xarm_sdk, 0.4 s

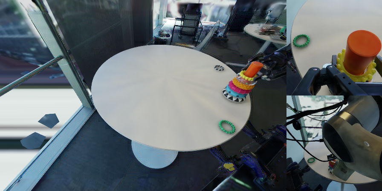R 423 -143 138, 28 77 -57, 94 -34 0, 68. Camera 279 494 462, 60 -34 -72, -50 -87 0
arm.set_servo_cartesian([423.5, -143.2, 137.7, 179.9, -55.2, 70.0])
arm.set_gripper_position(651)

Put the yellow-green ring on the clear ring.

arm.set_servo_cartesian([416.5, -157.2, 145.3, 179.9, -55.2, 70.0])
arm.set_gripper_position(777)
